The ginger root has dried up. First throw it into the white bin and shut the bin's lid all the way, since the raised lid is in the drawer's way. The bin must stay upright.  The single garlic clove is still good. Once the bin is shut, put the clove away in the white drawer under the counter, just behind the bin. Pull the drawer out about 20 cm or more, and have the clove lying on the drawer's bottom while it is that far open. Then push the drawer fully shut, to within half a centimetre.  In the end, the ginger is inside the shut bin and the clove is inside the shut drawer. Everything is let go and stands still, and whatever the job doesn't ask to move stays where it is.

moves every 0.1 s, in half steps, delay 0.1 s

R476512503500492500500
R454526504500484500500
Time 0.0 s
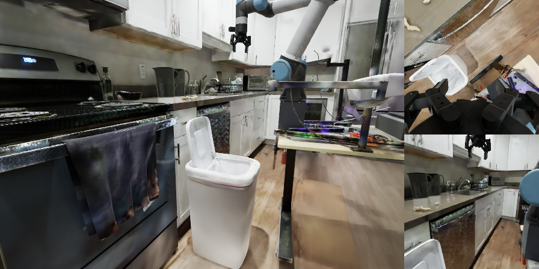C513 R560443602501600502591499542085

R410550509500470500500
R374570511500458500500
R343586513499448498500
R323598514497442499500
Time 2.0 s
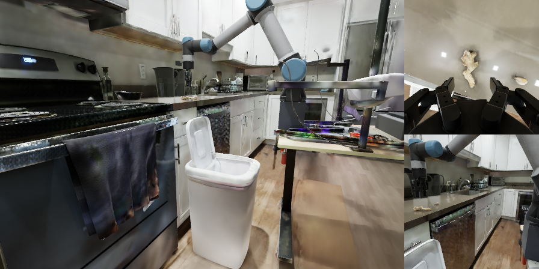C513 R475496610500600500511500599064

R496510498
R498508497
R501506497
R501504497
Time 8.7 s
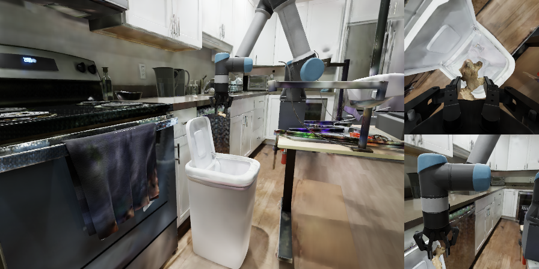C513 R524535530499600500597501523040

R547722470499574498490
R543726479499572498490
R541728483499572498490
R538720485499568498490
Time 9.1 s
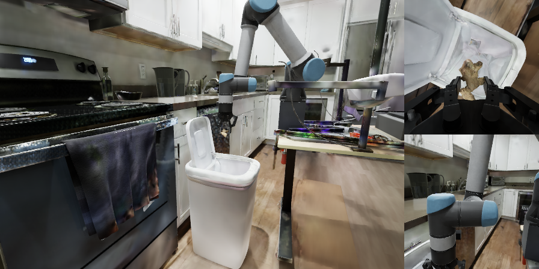C513 R529564525499600500599501488040

R536712486499566498490
R532686488502558499490
R531662489502550499490
R524616493502536499490
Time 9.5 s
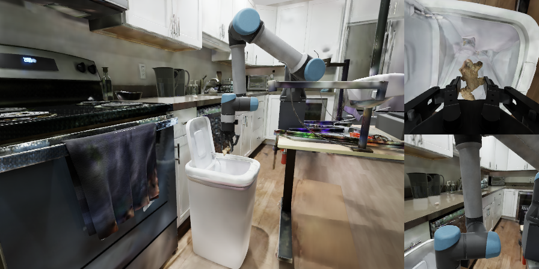C513 R532588523499600500593500462040

R519576496500522500490
R513544499499512498490
R509524499
R507514500
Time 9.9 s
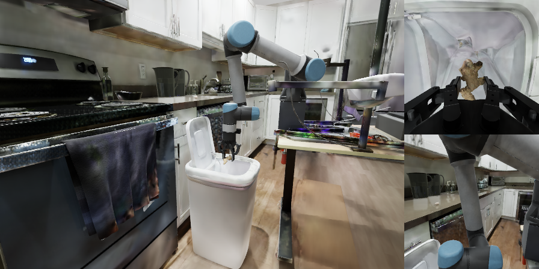C513 R534596523499600500589501454040

R507510500
R505508501
R505504501
hold
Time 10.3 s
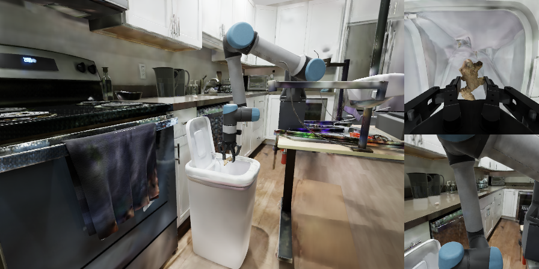C513 R535597523500600500589500454040

hold
hold
hold
R500496500501500502530
R498492501501500502530
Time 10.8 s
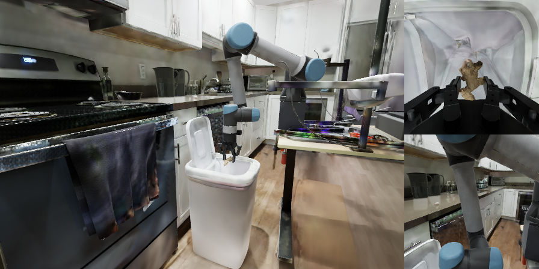C513 R535598523500600500588500453040

R490468503501500502530
R483444507501500502530
R467398515502500503528
R457360521503500505513
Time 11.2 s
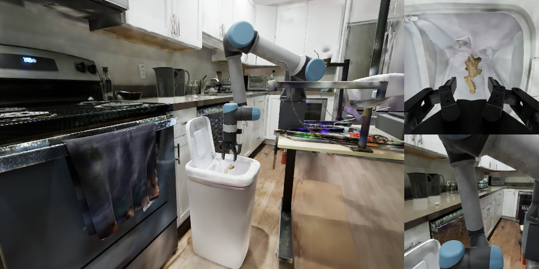C513 R534594523500600500588500453070

R446328527504500507500
R439306531505500509500
R438294532505500509500
R436286533505500509500
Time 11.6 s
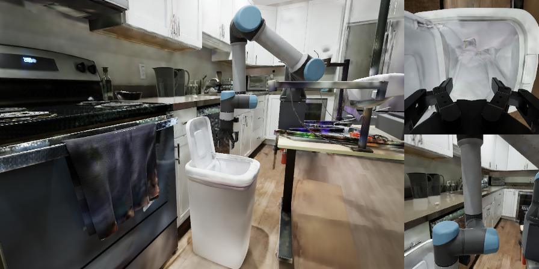C513 R529577526498600501588503453070

R436284533505500509500
R436282533505500509500
R428290540505500509500
R420300545505500509500
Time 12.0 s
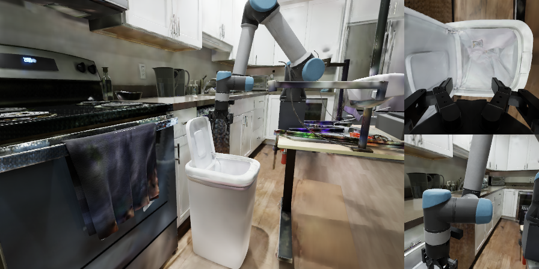C513 R520549531494600504588507453070

R400336554503500510500
R381368563503500510500
R367418569503500510500
R356458575505500509500
